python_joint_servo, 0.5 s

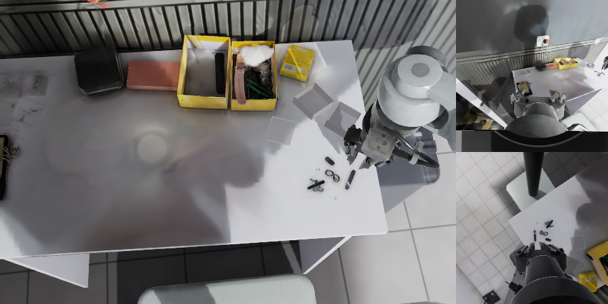R joints 39 25 -82 109 -3 13 -78, 407 -277 37, 0 -1 -100, 52 86 0, 20. L joints 133 -48 -112 -122 -52 35 49, 297 449 200, 75 -32 -58, -38 -93 2, 89. Camera 112 4 915, 36 -3 -93, -9 -100 0
right.servo_j([0.675, 0.429, -1.425, 1.901, -0.057, 0.234, -1.364])
right.gripper.move(0.020)
left.servo_j([2.330, -0.838, -1.955, -2.138, -0.911, 0.619, 0.856])
left.gripper.move(0.089)

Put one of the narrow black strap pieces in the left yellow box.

right.servo_j([0.674, 0.418, -1.436, 1.928, -0.067, 0.214, -1.353])
right.gripper.move(0.019)
